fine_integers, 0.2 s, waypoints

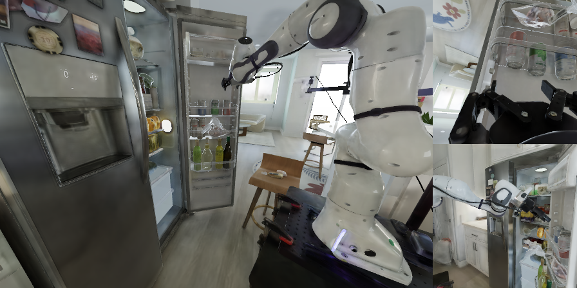R 677 -376 1276, 54 -60 -60, 63 75 -18, 88. Camera 133 544 1203, 55 -77 -31, -81 -59 3
67739,-37565,127576,6836,21678,-5798,8780

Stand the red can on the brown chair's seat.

68200,-38343,126654,7889,21217,-5267,8780
